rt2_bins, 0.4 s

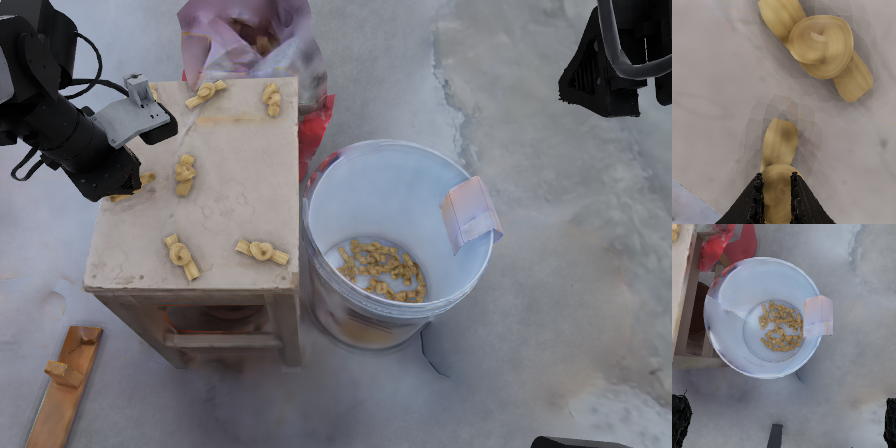R 277 -266 311, 49 3 -87, 3 -100 -1, 94. L 411 182 29, 13 -20 -97, -82 -57 1, 14. Camera 54 0 553, 46 -12 -88, -13 -99 7

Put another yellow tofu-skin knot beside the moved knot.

0 128 128 128 128 128 128 0 128 128 129 128 128 128 221
